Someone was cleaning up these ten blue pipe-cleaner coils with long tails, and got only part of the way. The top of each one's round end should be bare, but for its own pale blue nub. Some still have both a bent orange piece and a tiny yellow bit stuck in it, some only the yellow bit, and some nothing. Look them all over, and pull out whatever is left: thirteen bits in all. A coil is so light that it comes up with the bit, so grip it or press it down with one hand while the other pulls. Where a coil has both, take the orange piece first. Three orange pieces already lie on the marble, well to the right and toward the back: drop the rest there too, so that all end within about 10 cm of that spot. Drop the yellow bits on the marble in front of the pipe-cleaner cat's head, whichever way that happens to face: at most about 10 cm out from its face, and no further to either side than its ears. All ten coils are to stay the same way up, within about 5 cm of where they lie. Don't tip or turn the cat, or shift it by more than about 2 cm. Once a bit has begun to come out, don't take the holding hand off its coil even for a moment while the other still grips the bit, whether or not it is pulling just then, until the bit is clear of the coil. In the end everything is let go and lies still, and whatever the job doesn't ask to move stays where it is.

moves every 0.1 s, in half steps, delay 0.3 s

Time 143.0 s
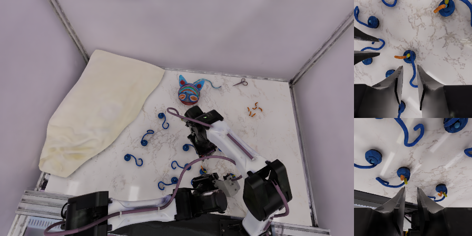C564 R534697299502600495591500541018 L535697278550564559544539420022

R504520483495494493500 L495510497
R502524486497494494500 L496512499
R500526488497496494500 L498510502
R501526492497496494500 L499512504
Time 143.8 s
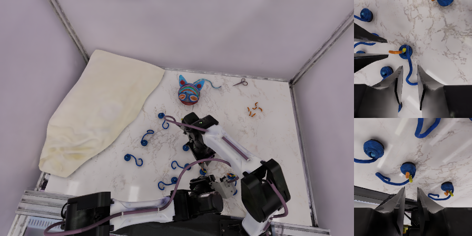C564 R533700293504599489589501545018 L534701277550564558544539419022

R505514495497498494500 L496508503
R505514495497498494500 L494510503
R505514495497498494500 L494510503
R505512495497498494500 L494508503
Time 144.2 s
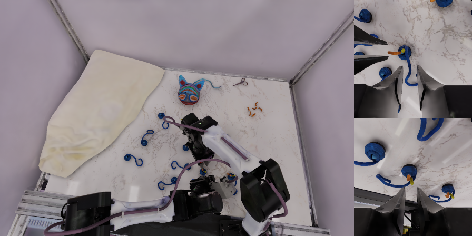C564 R533701293504599490589501545018 L534701277551564558544538419022

R506508497
hold
hold
hold
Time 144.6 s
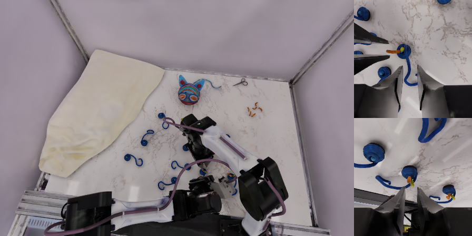C564 R533703292505599488589501546018 L533702277551564557544538419022

hold
hold
R498508498 L498508502
R496514499 L497514505
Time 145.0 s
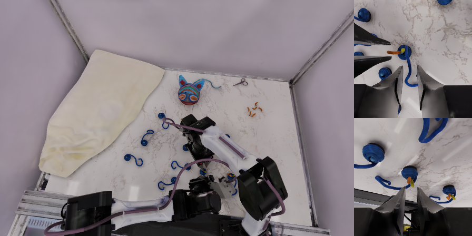C564 R533703292505599488589501546018 L533702277551564558544538419022

R493518497 L497518505
R492520499 L497520507
R492520501 L499520506
R494520503 L499522506
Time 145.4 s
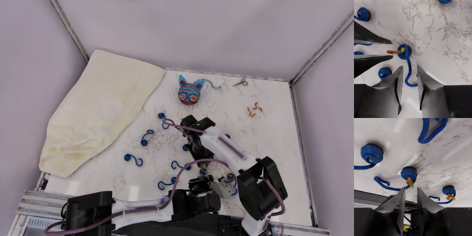C564 R533704292506599488589500546018 L533703277551564558544538419022

R494516503 L501522504
R496514503 L501522504
R496512503 L500524502
R496508503 L498524502
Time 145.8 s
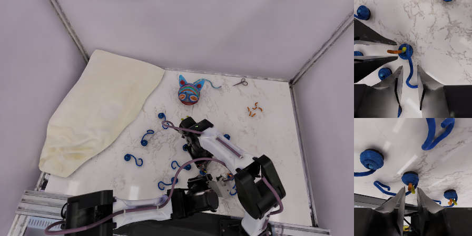C564 R533707291506599488588500547018 L532704278552563558544538419022

R496506503 L498524500
R496504503 L500522500
R496502503 L500522498
L500522498
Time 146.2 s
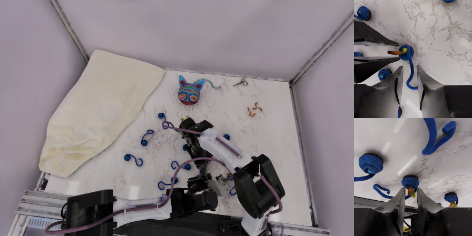C564 R532708292506599488588500547018 L532704279553562558545538419022

L498522500
L498520498
L500512500
hold
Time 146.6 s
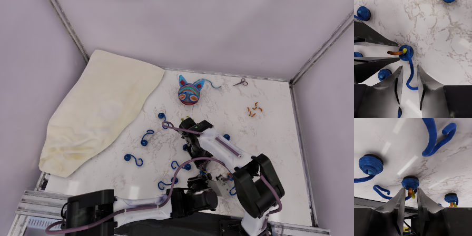C564 R532708292506599488589500547018 L532705279552563558544538419022

hold
hold
hold
L502498500502500500478
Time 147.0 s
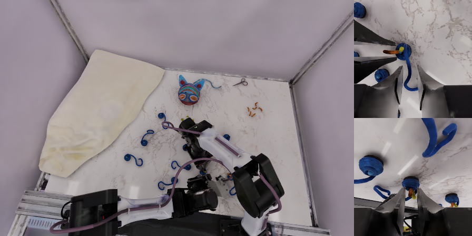C564 R532709292506599488589500546018 L532708279551564558544538419022

R498500502 L502498500502500500478
R498500502502500500481 L502498500502500500487
R498500502502500500481
R500500502502500500489
R503500504
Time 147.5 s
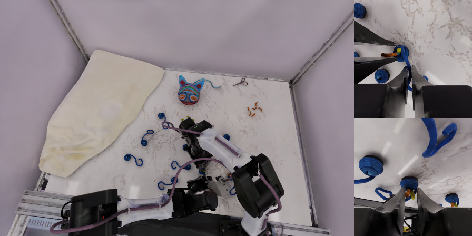C564 R532709292506599488589500546015 L532707279551564558544538419005

R503500504
R503500504
R503492504 L498504502
R502482502 L496510503
R502472502 L498508502
R502464502 L498508500
R500460502 L496508499
R502458500 L498506498
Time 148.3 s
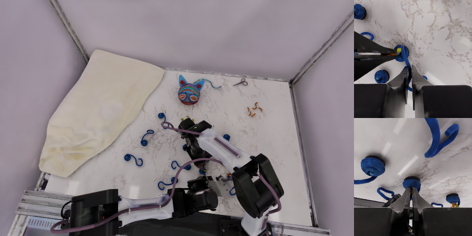C564 R532709292506599488589500546003 L533708279552563558544539419005

R502458498 L498504498
R501458496 L498502498
R501456496 L498498498
R501456496 L498498498
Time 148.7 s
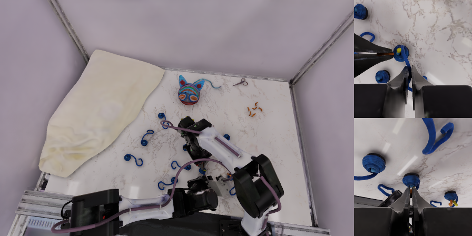C564 R532707292507599489589499546003 L533708279551563559544539419005

R501460496 L498498498
R501466496 L497498496
R501470496 L497498496
R499472496 L497498496
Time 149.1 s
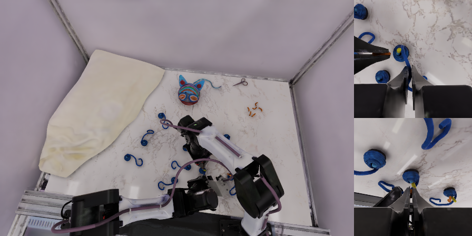C564 R532704293508599488589499546003 L533708279551563559544539419005

R498474498 L498496498
R498482498 L498496498
R500494498 L500496498
R499502496 L500496498
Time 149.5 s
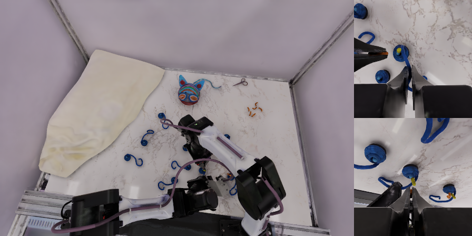C564 R532702292507599489589499546003 L532708279551563559544540419005

R499504496 L500496498
R497504496 L500496498
R498506498 L500496498
R500504498 L500496498
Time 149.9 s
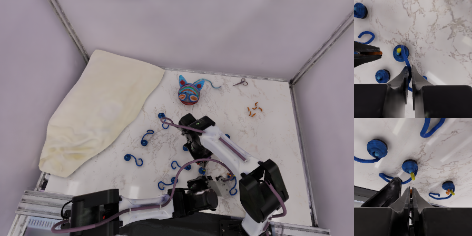C564 R532700292507599490589499546003 L532708279551563559544540419005

R500504498 L500496498
R500504500 L502496498
R500504500 L502496500
R500504500 L502496502
R500504498 L502496502
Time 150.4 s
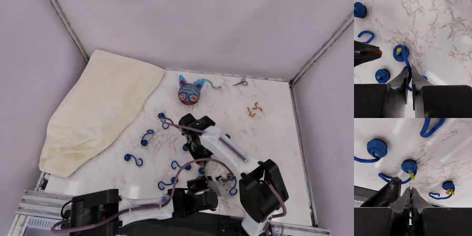C564 R532700292507599490589499546003 L532708279551564558543540419005

R515488516 L502496500
R531474534502502500497 L504496499
R551470555506502499497 L502496502
R563476569508502497497 L502496502
R569486567505498495497 L502496502
R572494564505496491497 L502496500
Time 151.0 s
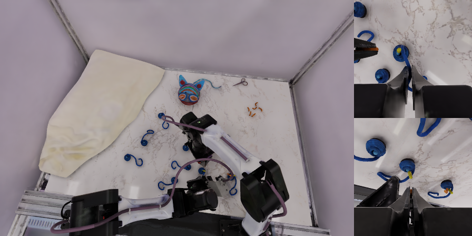C564 R533698294505599490589500545003 L532708279551564558543540419005

R574500564505494491497 L502496500
R574502564505494491497
R575502568507494491497
R577502569509494491497
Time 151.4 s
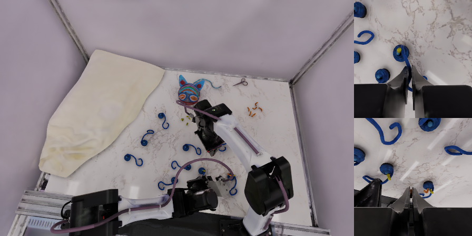C564 R542695304504600494591498541003 L532708279551564558543539419005

R574502566509494491497
R577504567509494491497
R579504569509494491497
R577506569509494491497
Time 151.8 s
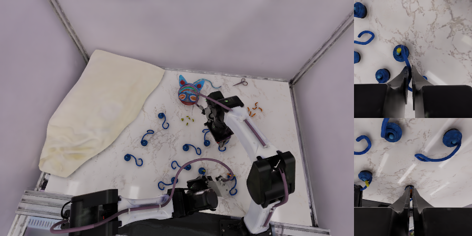C564 R553694314506600498591495540003 L532708279551564558543539419005

R579508569509496491497
R579508569511496490497
R577508569511496492497
R579512569513494492497
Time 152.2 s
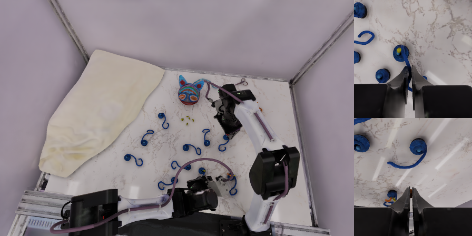C564 R564694322508600501591492540003 L532708279551564558543539419005

R582514573515494492497
R579516571515494492497
R582516575515496492497
R582518577517496491497
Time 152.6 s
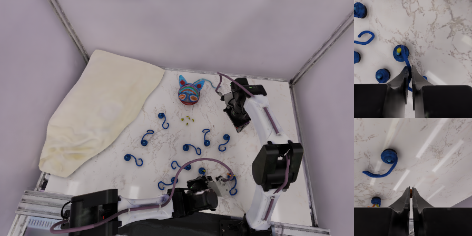C564 R574695331509599505592489539003 L532708279551564558543539419005

R580518573517496491497
R581522571517496489497
R584526572517496489497
R580526573517496491497
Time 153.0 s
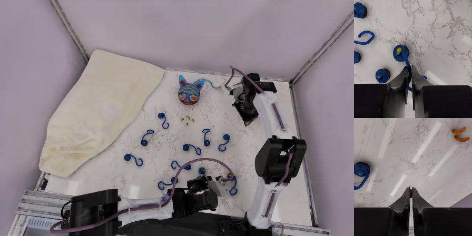C564 R585697339511599511592486538003 L532708279551564558543539419005

R582536573517496491497
R579542569517496491497
R575544568515496492497
R564542563515496492497
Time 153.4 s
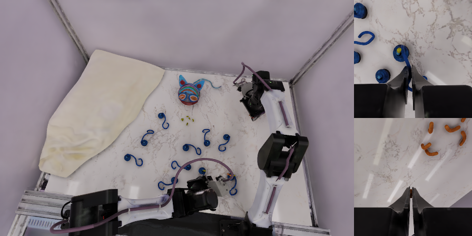C564 R596701347513598517591482537003 L532707279551563558543539419005

R557538560515496494497
R539524545511496494497
R527512534509498495497
R500484514508498497517
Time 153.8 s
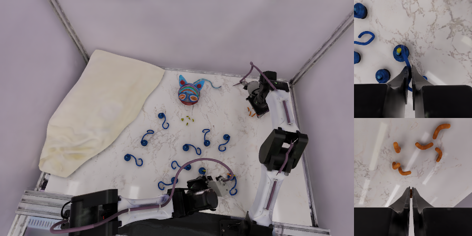C564 R606707354514597521591479536003 L532707279551563558543539419005

R479462495504500499517
R458452476500500500515
R443438460496502501500
R433428455498502502500
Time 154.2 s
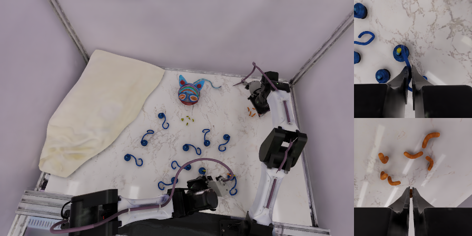C564 R608710356515596522591478536011 L532707279551563558543539419005

R428432452498504502500
R429448444496506503500
R435464441492508503500
R433470441492508503500
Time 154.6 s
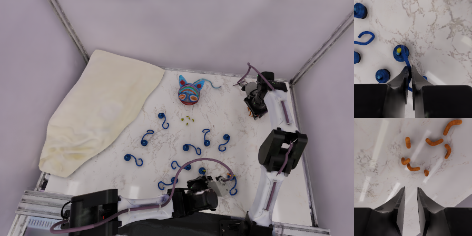C564 R601705351513597518591481537019 L532707279551563558544539419005

R431470442492508503500
R430470440492508503500
R430468440494508503500
R428470438494508503500
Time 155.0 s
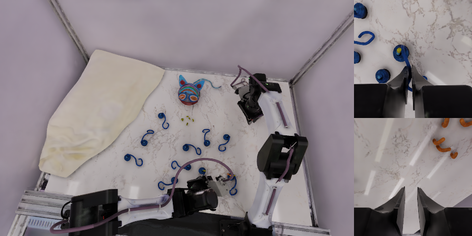C564 R590701342512599512592485537019 L532707279551563558544539419005

R432474437494508503500
R430476438494508503500
R430478436495508505500
R432480435493508505500
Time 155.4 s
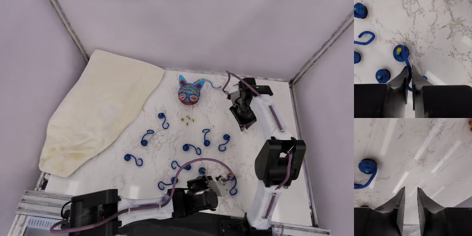C564 R580699333511599506592488536019 L532707279551563558544539419005

R431482433493508505500
R431484431493508505500
R433486431493508505500
R431486429495508505500
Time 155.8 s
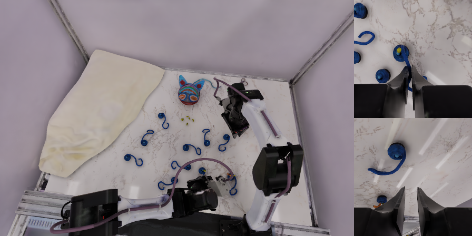C564 R569697324509600502593491536019 L532707279551563558544539419005

R431486429495508505500
R435488431495508505500
R433492431495508505500
R435494429493508505500
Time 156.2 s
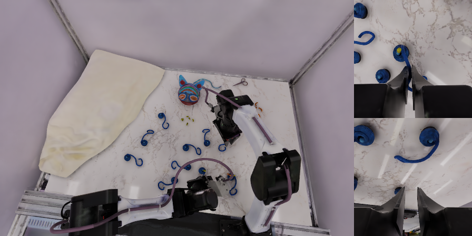C564 R559696314508600497594494535019 L532707279551563558544539419005

R437496429493508505500
R437502432495508505500
R444506438495508505500
R452510449497508505500
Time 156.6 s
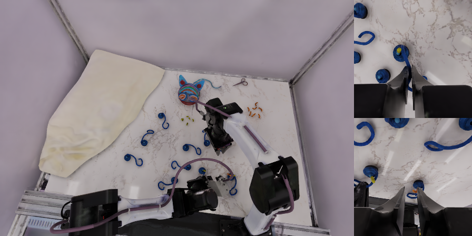C564 R549696304506600494594497534019 L532707279551563558544539419005

R460510460499508504500
R468508472501506504500
R473510484503506504500
R481514493505504503500
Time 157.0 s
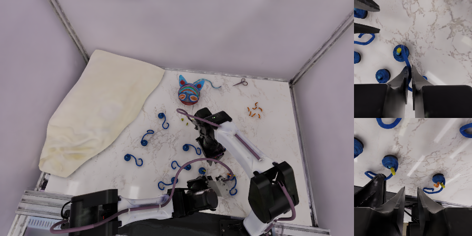C564 R541697294505599489594499533019 L532707279551563558544539419005

R485516496505504503500
R488518498
R488516498
R486518498
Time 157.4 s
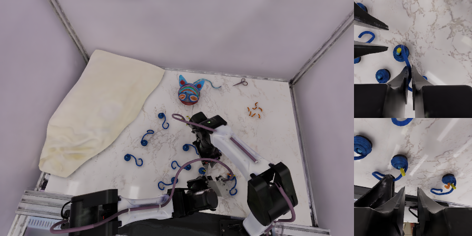C564 R538699291504599488595500531019 L532707279551563558544539419005

R487518496
R490514498
R491510497
R494508499
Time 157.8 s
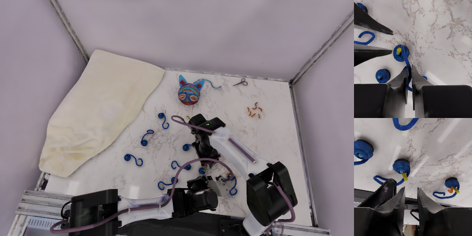C564 R537701291503599489595501531019 L532707279551563558544539419005

R496506499
R495506497
R497506496
R497506496
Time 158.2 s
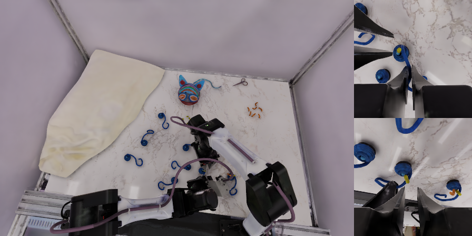C564 R536702291503599490595501531019 L532707279551563558544539419005

R498504498
hold
hold
hold
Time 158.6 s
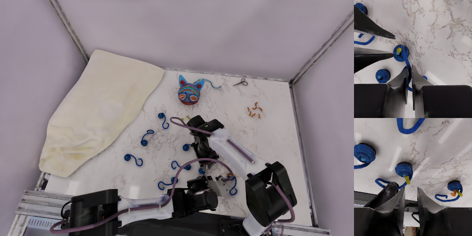C564 R536703291503599490595501531019 L532707279551563558544539419005

hold
R498508498
R494514499
R494518499
R494520499
R496524501
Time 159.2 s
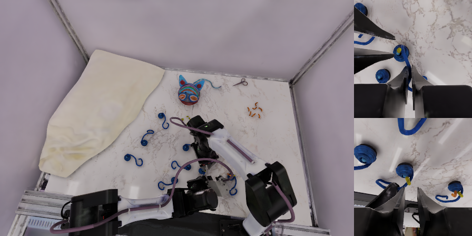C564 R535703291502599490595501530019 L532707279551563558544539419005

R498526500
R500524500
R500522500
R500516500
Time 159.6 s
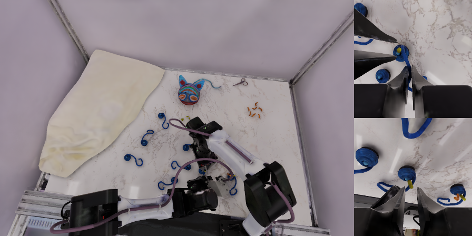C564 R535705290502600491595501531019 L532707279551563558544539419005

R500512500
R500510500
R502510500
R502510498
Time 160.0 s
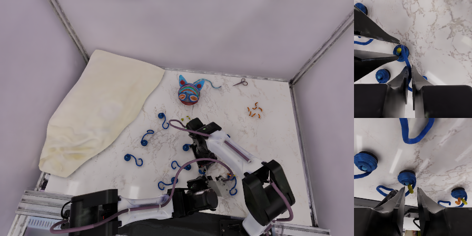C564 R534707291502600491595501530019 L532707279551563558544539419005

R500504500
hold
hold
hold
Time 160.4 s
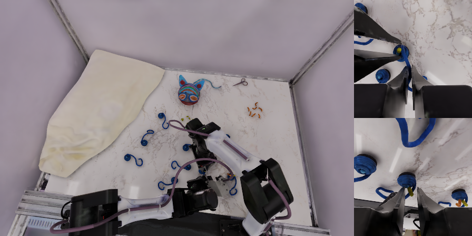C564 R534708290502599490595501530019 L532707279551563558544539419005

R500500500500500500480
R500500500500500500480
R500500500500500500488
hold
hold
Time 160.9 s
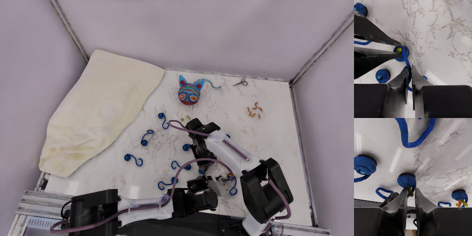C564 R534708290502599490595501530008 L532707279551563558544539419005

hold
R502490500
R502482500
R502470500
R500460500
R502448500
R502438500
R502446500
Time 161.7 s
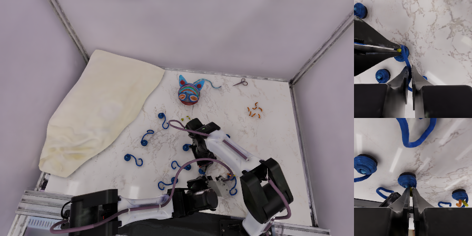C564 R534708290502599490595501530004 L532707279551563558544539419005

R500456502
R500466502
R499470504507500503496
R497470507507500503496
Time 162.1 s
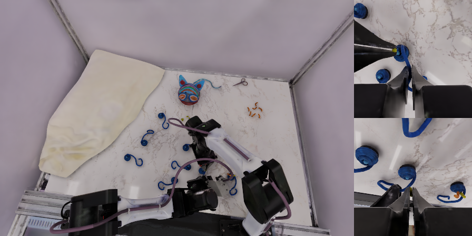C564 R535704290503599488595501530004 L532707279551563558544539419005

R497470507509500503496
R497474507507500503496
R497482505505500503496
R498494502
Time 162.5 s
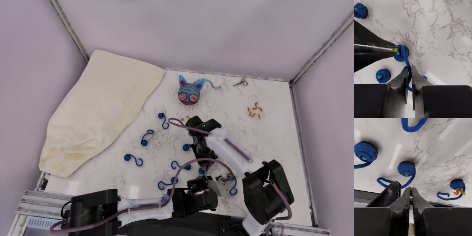C564 R535703290504599487595500530004 L532707279551563558544539419005

hold
R502504500
R502506500
R502506500
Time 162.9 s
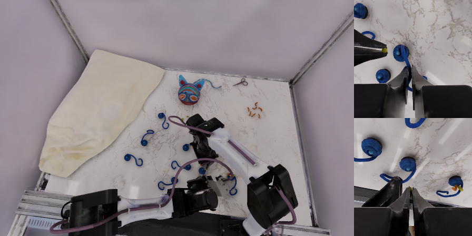C564 R534699291502600490595501531004 L532707279551563558544539419005

R500504500
R500504500
R502504500
R502504500
R502504500
R499498506502504500496 L500502500498500500527
R498490512504506501496 L500500500498500500527
R493484523509512503496 L500500500498500500523
R491478532511514504496
R488478540513520506496 L503492495
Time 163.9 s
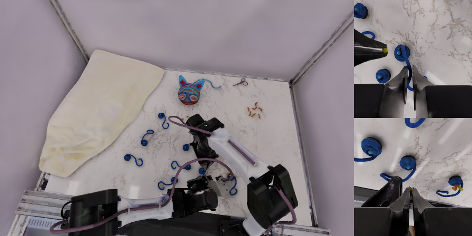C564 R534699290502600490595501530004 L532707279551563558544539419018

R487478546515526506496 L503484493
R484484555517532508496 L506468489
R481486563517536508496 L510452488
R477492576522540509496 L516428484
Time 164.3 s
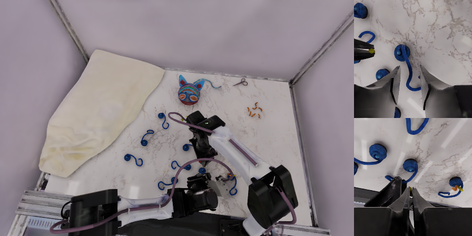C564 R533697294499600495597502526004 L532707279551564558544539419030

R473498587524544511496 L515416478499500494500
R469504594526548510496 L508418474499498490500
R468504600528552512496 L497430478497496490500
R468504608530554512496 L490456485492492489491
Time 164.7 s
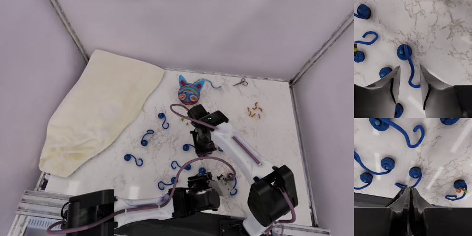C564 R530694301495600502599504511004 L533703278550564558544539419030

R468502612530554512496 L486474490490492487491
R466502614532554511496 L489490492490490485493
R466504614532554513496 L483502492488490486500
R466506612532556513496 L485504494487490484500
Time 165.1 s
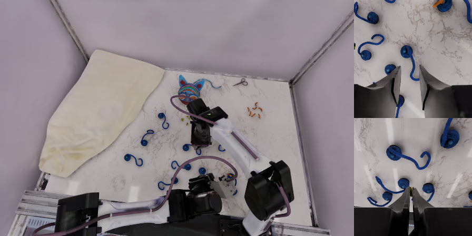C564 R525694312492599514599509490004 L533693276553563557547535419025

R466508614532556513496 L489500496485490480500
R465508616534556513496 L493494495484490476500
R465510616534556513496 L495490495484490476500
R466514614534554513496 L496490499484490476500
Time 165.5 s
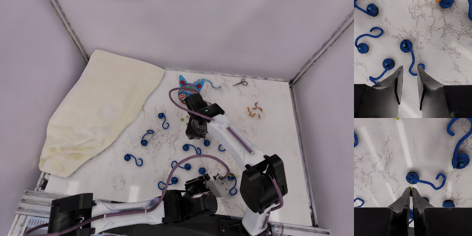C564 R521696324492596526594517469004 L530694275553563557552529420022

R464516614536554513496 L496492501484490476500
R462524609536552513496 L494496501484490476500
R461528605536550513496 L494498501484490476500
R465528592532544511496 L498496500487490478500
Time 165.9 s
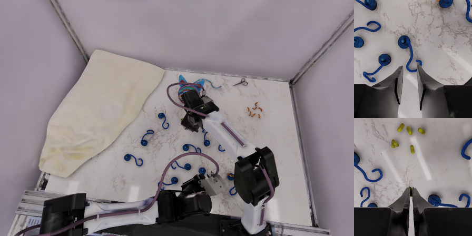C564 R517699337495592538582525449004 L528694274555562556557520421022

R472526585530538510496 L500496500487490478500
R481514565526528508496 L506494499487492478500
R487504550521518505496 L510494501485492478500
R506474523511516506514 L520488501485492478500
